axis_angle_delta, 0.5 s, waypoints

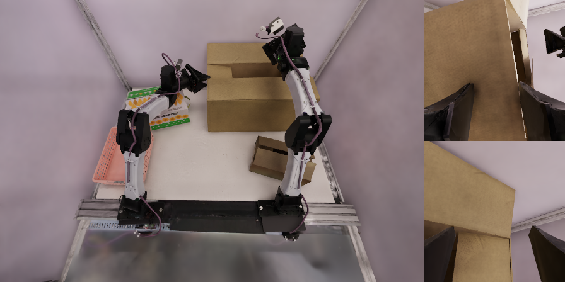R 622 -348 362, 96 -18 -19, -1 -75 66, 86. L 571 18 237, 65 -75 -11, -15 -27 95, 51. Camera -128 -5 838, 50 -1 -87, -2 -100 -1

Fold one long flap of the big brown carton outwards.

right position: -8.9 -3.3 1.7; rotation: 0.71 0.35 -0.61 18.2; gripper: 8.6
left gripper: 5.0
